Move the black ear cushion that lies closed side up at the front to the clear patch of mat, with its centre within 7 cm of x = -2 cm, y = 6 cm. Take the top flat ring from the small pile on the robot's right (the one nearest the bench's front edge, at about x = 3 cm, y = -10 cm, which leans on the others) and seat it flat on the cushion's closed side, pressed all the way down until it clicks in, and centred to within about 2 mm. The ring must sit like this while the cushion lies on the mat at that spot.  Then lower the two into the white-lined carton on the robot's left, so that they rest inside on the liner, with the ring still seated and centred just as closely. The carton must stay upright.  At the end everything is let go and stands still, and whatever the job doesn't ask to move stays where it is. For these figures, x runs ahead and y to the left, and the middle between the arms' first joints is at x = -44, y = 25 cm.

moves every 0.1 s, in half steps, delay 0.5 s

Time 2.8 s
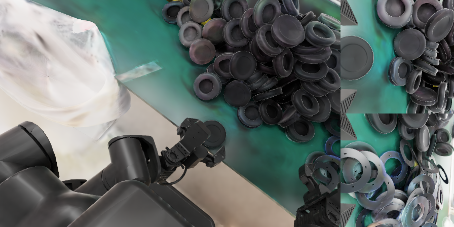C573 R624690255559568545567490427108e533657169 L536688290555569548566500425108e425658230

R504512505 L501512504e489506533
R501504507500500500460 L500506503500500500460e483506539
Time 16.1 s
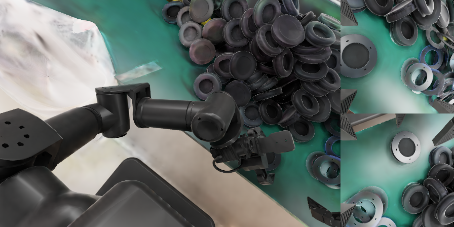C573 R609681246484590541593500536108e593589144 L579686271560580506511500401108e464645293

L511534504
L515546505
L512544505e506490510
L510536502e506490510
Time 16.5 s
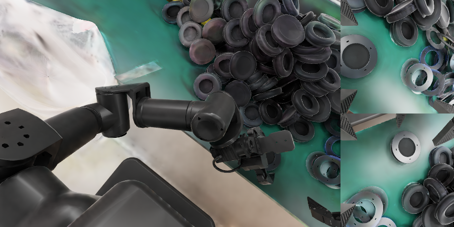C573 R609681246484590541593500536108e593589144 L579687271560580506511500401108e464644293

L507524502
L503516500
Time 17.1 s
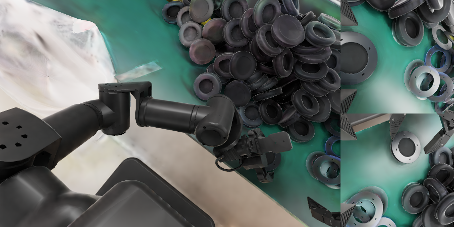C573 R609681246484590541593500536108e593589144 L582697272560580506511500401108e464643295

L501500502500502500460
L498502501500500500460
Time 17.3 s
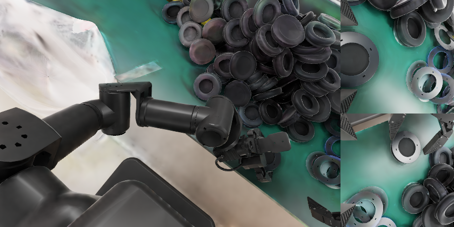C573 R609681246484590541593500536108e593589144 L582698273560580507511500401106e465643295

L499500498
hold
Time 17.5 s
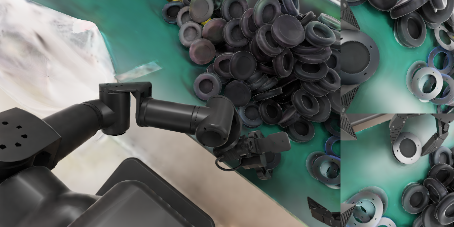C573 R609681246484590541593500536108e593589144 L582698272560580507511500401095e465643295

hold
hold
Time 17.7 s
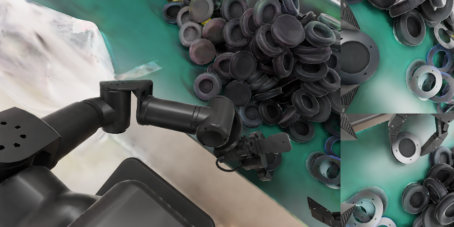C573 R609681246484590541593500536108e593589144 L583698272560580506511500401095e465642296

L499492498
L496484498
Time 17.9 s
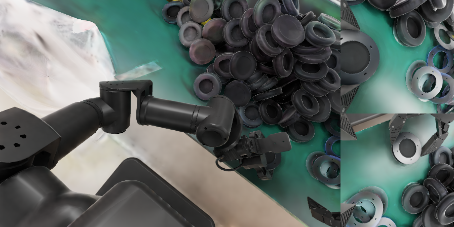C573 R609681246484590541593500536108e593589144 L583698273560580507511500401095e465642295

L489466502
L481454506
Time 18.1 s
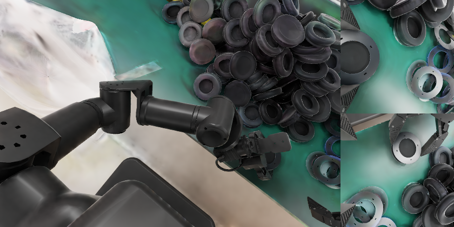C573 R609681246484590541593500536108e593589144 L582698272560580507511500401095e465642295

L462450520502496499490
L444454533502492499490
L418472553500488500490
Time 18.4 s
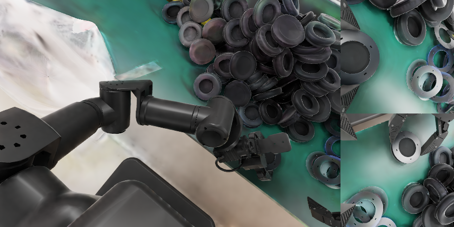C573 R609681246484590541593500536108e593589144 L582697272560580506511500401095e465642296

L402482564499486498490e400506529
L388492579500484500490
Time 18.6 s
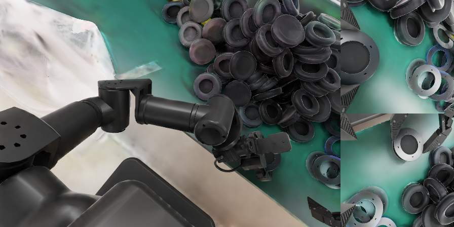C573 R609681246484590541593500536108e593589144 L580694272559580506511500401095e464642296

L387490580500484500490
L387490580500482500490
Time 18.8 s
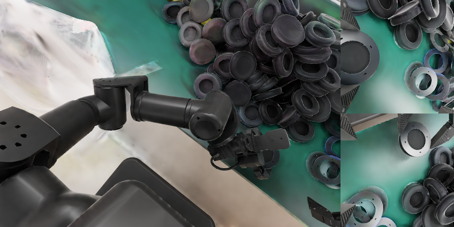C573 R609681246484590541593500536108e593589144 L576689274559580508512501401095e460642298

L387492580502482499490e372480503
L387494577500484497490e371470495
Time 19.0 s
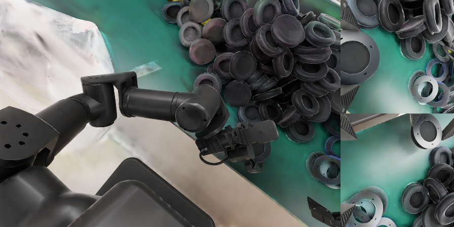C573 R609681246484590541593500536108e593589144 L567686280559580510517500401095e452643301

L384494580499482498490
L382492584501482502490
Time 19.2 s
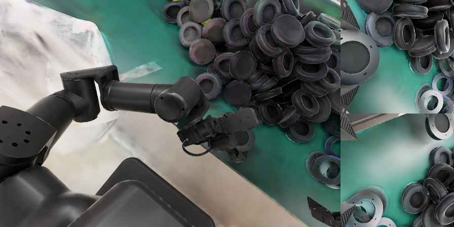C573 R609681246484590541593500536108e593589144 L555686288558580513522500403095e440642304

L384492580501484502490
L384494577500480500490
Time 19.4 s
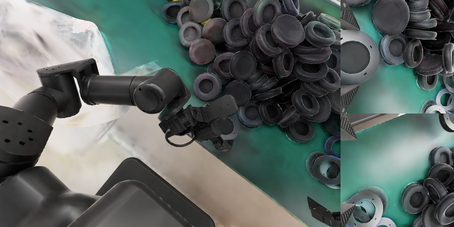C573 R609681246484590541593500536108e593589144 L544685296557580517528500404095e427640306

L380496578501476502490e401366493
L382500571500474503490e438318514
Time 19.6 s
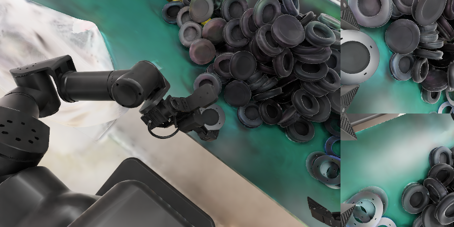C573 R609681246484590541593500536108e593589144 L532684304557580520534500406095e414636306

L426502540500484503490
L431508528500486506490
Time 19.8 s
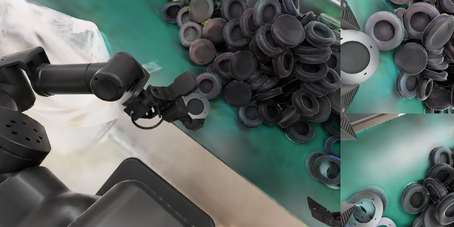C573 R609681246484590541593500536108e593589144 L520683313555580524540500408095e401627306

L446504520498486501490
L413504546501478504490e532374515
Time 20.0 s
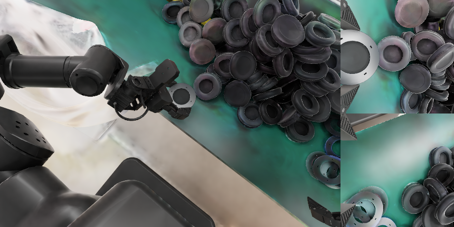C573 R609681246484590541593500536108e593589144 L509682322554579528547500412095e390614306

L390502556497468503490e527380500
L369502569498462504490
